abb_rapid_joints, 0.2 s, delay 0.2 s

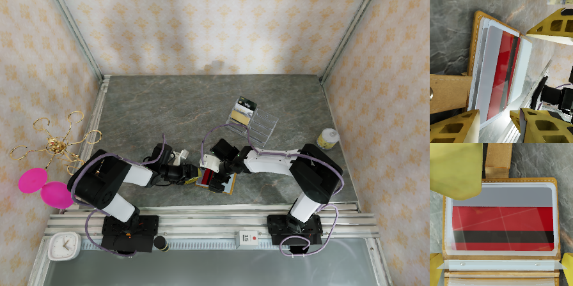R joints 53 96 49 -21 -9 -20, 192 -7 23, 10 41 -91, 97 -26 0, 92. L joints -25 88 17 25 47 -51, 183 59 31, 6 -86 -50, 5 -50 87, 27. Camera -189 15 960, 49 -2 -87, -1 -100 2
T_ROB_R: MoveAbsJ [52.7,95.6,49.3,-20.8,-9.1,-20.2], vmax, fine, tool0;
T_ROB_R: g_MoveTo 92.2;
T_ROB_L: MoveAbsJ [-24.6,88.5,17.0,24.6,47.0,-51.2], vmax, fine, tool0;
T_ROB_L: g_MoveTo 26.9;

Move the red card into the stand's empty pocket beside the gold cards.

T_ROB_R: MoveAbsJ [52.8,95.8,49.3,-20.1,-8.6,-19.8], vmax, fine, tool0;
T_ROB_R: g_MoveTo 92.8;
T_ROB_L: MoveAbsJ [-24.2,88.9,16.8,24.8,47.3,-50.7], vmax, fine, tool0;
T_ROB_L: g_MoveTo 28.0;
